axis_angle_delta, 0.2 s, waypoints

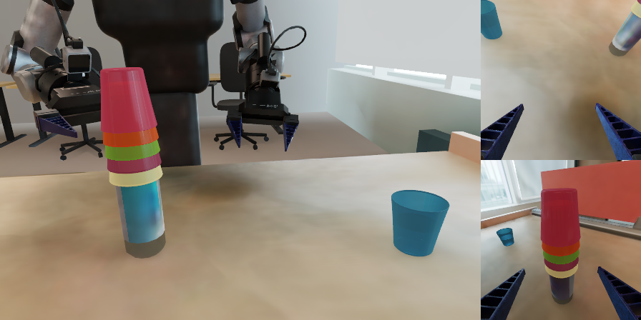R 401 -61 197, 78 61 -14, 61 -79 -1, 103. L 243 222 104, 81 -12 -57, -6 -99 12, 103. Camera 965 109 311, -95 8 -31, 10 99 -3

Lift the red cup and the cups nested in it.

right position: 0.8 0.6 -0.1; rotation: -0.58 -0.66 0.48 0.3
left position: 0.5 -0.5 0.7; rotation: -0.87 -0.16 0.46 5.8
